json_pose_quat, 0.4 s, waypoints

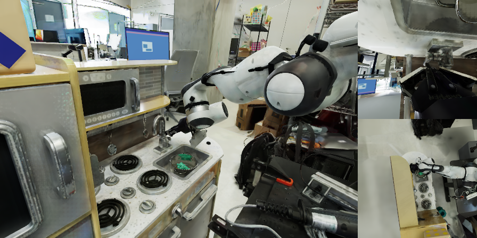R 847 -226 69, 82 13 -56, -18 98 -2, 0. Camera 248 398 484, 60 -72 -36, -75 -66 5
{"arm": {"position": [0.847, -0.226, 0.069], "rotation": [0.467, -0.085, 0.880, 0.031], "gripper": 0.000}}

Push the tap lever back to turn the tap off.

{"arm": {"position": [0.814, -0.228, 0.088], "rotation": [0.439, -0.062, 0.896, 0.031]}}
